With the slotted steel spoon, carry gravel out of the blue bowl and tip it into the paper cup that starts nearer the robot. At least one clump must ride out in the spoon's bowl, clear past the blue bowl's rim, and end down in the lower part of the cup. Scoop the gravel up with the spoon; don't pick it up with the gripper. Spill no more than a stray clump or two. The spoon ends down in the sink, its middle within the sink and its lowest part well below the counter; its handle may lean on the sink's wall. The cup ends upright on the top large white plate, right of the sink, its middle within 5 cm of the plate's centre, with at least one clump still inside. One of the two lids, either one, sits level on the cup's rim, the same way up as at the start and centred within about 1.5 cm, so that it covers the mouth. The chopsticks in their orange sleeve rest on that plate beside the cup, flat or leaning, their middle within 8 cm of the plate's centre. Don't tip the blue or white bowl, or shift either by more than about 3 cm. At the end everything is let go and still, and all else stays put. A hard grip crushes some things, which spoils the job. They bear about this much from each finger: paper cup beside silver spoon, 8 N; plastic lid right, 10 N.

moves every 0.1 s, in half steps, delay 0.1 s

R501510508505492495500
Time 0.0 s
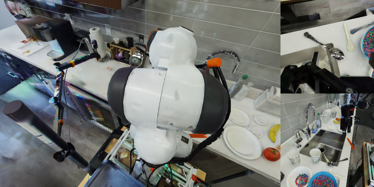C549 R526648395469595490427483566088e512549291

R505520518510486488500
R506536529517474479500
R507546535522466473500
R508552539524462470500
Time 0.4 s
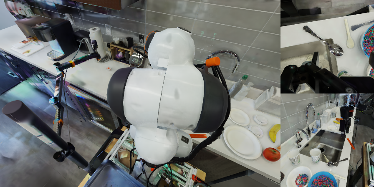C549 R527650398474596494422483560088e512549291

R508554539526460470500
R512554541526460470500
R512554543528460470500
R515558548530462471500
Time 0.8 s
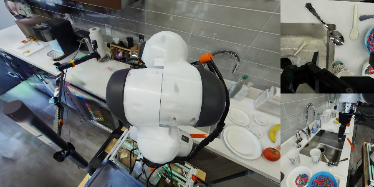C549 R528658405489599504410489543088e512549292

R514560553532466473500
R515566561537470476500
R515568564539472478500
R516574572542476480500
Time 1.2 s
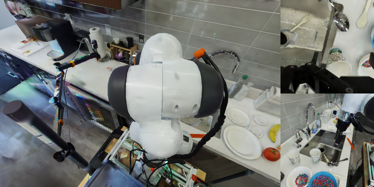C549 R530665412500598518404494529088e512548295

R517580578544478484500
R516584585546480485500
R517590589547482487500
R515580577539486490500
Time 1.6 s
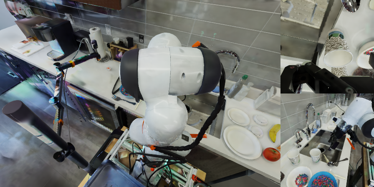C549 R532676425506589545401498517088e518548312

R515572564529488494500
R511548545518492497500
R507522535510496499500
R506502527506498499500
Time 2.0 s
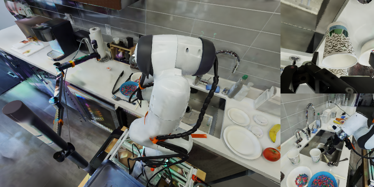C549 R533687431506582557401499511088e525552333

R507490521
R506488515
R506490511
R505494509
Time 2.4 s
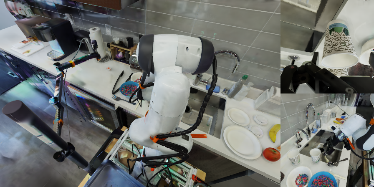C549 R533687433506581559401499511088e526553336

R505496505
R502498502
hold
hold
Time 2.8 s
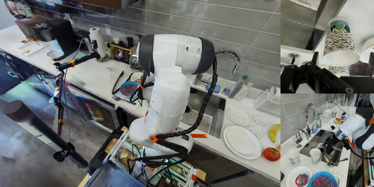C549 R534686434506580559401500511088e526554336

hold
R500526516
R500544530
R502560540
R501554536
R503554536
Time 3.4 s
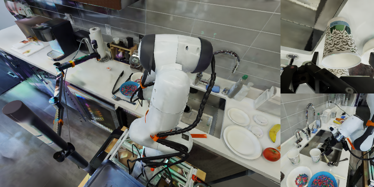C549 R534690437505580559400499510088e527556341

R503546532
R500540530
R500534526
R499530522
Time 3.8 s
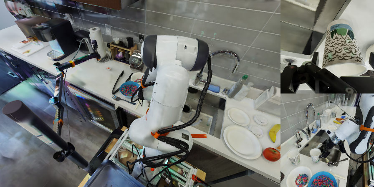C549 R534696441505580559400499510088e529560348

R501526520
R501524518
R503522518
R500522516
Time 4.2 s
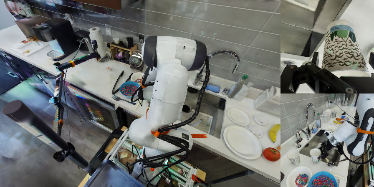C549 R534699443505580559400499510088e530563352

R502518512
R501514510
R501508506
R501506504
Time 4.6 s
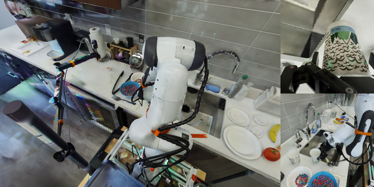C549 R534701444505580559400499510088e530565354

R498504502
R498504502
R498504502
hold
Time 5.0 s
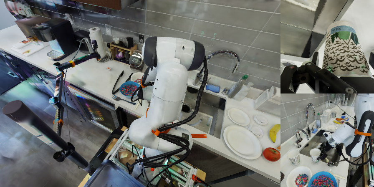C549 R534701445506580559401499510088e530565355

hold
hold
hold
hold
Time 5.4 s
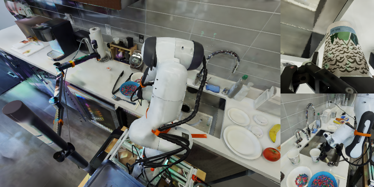C549 R534701445506580559401500510088e529565355

hold
hold
R500498500500500500493
R500498500500500500493
R500498500500500500495
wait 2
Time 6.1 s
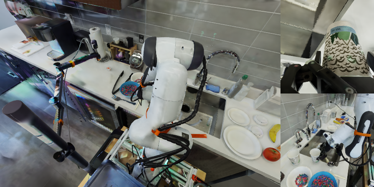C549 R535701445506580559401500510081e529565356

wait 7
R500490498
R500480498
R500472498
R500466498
R497458494
R497454490
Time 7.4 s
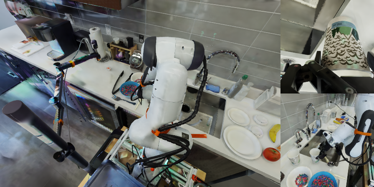C549 R535699446506579560401500511081e529565354

R496440486
R495430482
R495444479
R492462475
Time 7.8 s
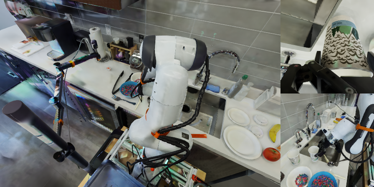C549 R535691448507579561401500510081e528560349

R492482473
R492496475
R493502477
R493502481
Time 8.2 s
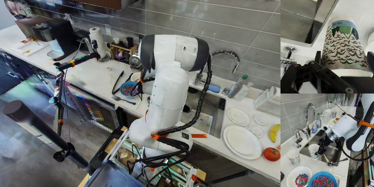C549 R535687447507579561401501510081e527558344

R494500485
R497496490
R499494494
R502496498
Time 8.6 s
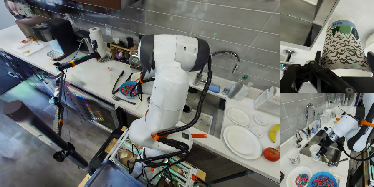C549 R534688445506580559400500510081e526557343

hold
hold
hold
R498504502
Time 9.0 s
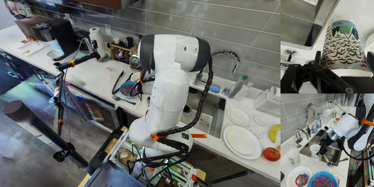C549 R535687444506580559401500511081e527556342

R498504502
R498504502
R498504502
R498504502
R498504502
R523500495500504500500
R547496487500508500500
R587494473500516500500
R618488463502522498500
R643486453502528498500
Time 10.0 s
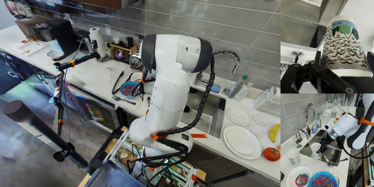C549 R541688443509581558401499516081e528556341

R656482445502530498500
R659480443502532498500
R661480442502532498500
R657480441502532500500
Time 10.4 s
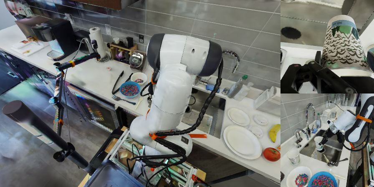C549 R565687436519581556405500532081e534556339

R655482443502532500500
R653484440502532500500
R651484438500534500500
R644486435500532500500
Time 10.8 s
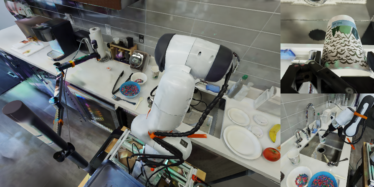C549 R586686427528580553411500546081e538555336

R642486433500532500500
R635488426500532500500
R632490418500532500500
R625492411500532500500
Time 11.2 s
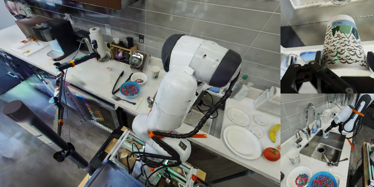C549 R610685414538580546423500563081e543555332

R620492404500530500500
R614494397500530498500
R609496389500530498500
R602496382500530498500
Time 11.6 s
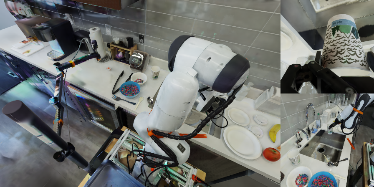C549 R627685398545580539435500576081e547555329

R597498377500530500500
R593500371502530500500
R592500366500530500500
R591502364500530500500
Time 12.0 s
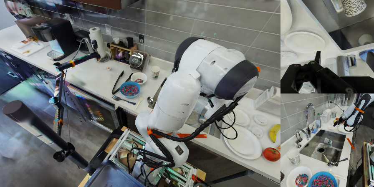C549 R641684378551580531448500585081e550555325

R592502366500530498500
R592504368500530498500
R594504369500530498500
R597506371500530500500
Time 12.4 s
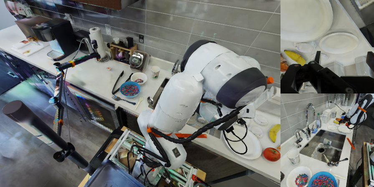C549 R653684357556580522463500593081e554556319

R600508368500530500500
R591520386498526500500
R581532403498522500500
R556556443498512500500
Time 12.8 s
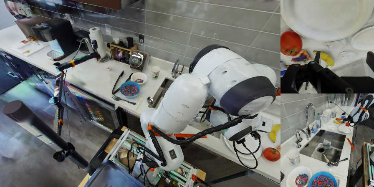C549 R665684337558580513479500598081e559557316

R539574476
R528572496
R523562503
R523546503
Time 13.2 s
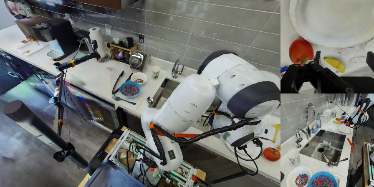C549 R668692331557582510483500599081e565561316

R523530503501500494500
R523516503501500494500
R521506503499500494500
R518500501
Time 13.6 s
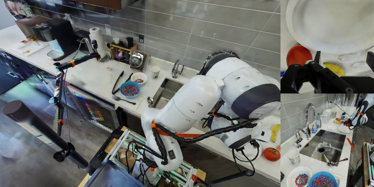C549 R669698331557582510483499599081e570565318

R518498501
R516498502
R516500500
R514500500
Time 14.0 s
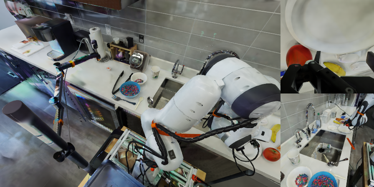C549 R669698332557581510483500599081e571566318

R510502501
R506504499
R504502499
hold
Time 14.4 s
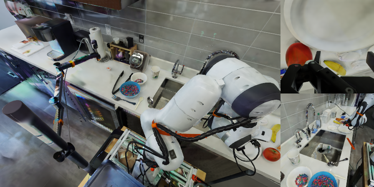C549 R671698332559580510483500599081e571567319

hold
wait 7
R479498525508510501507
R463500554515520504507
R435502596525532506505
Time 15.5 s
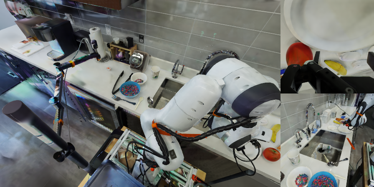C549 R672698332559580510484500599083e572567320

R411502628534540509500
R398498644540546510500
R392496645542550510500
R394496636542554510500
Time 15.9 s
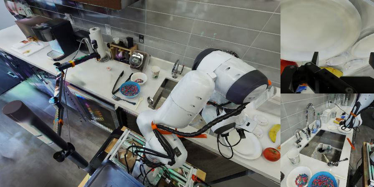C549 R664700347559580509501488599089e567567330

R397498628542554512500
R404506617541554516500
R410514608539556521500
R421526598538556527500
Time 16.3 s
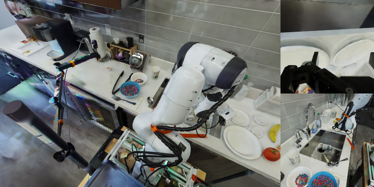C549 R649701368558581510527469591089e558566342

R429534597539556531500
R440546587539558535500
R448556576536560537500
R457570565534560542500
